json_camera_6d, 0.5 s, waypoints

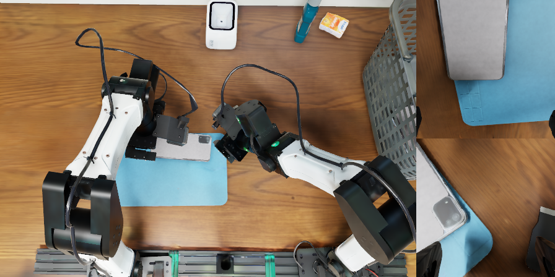R 46 -13 920, -48 -15 87, 62 -75 21, 73. L -143 -1 860, 0 33 94, -12 94 -33, 98. Camera 919, 0 -31 -95
{"right": {"position": [0.046, -0.013, 0.920], "rotation": [-0.620, -0.642, -0.452, 0.624, -0.752, 0.212], "gripper": 0.073}, "left": {"position": [-0.143, -0.001, 0.860], "rotation": [0.993, 0.111, -0.041, -0.118, 0.936, -0.331], "gripper": 0.098}}

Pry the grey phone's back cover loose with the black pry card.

{"right": {"position": [0.086, -0.026, 0.914], "rotation": [-0.384, -0.698, -0.605, 0.782, -0.594, 0.190], "gripper": 0.072}, "left": {"position": [-0.066, -0.003, 0.863], "rotation": [0.997, 0.076, -0.023, -0.079, 0.942, -0.326], "gripper": 0.098}}
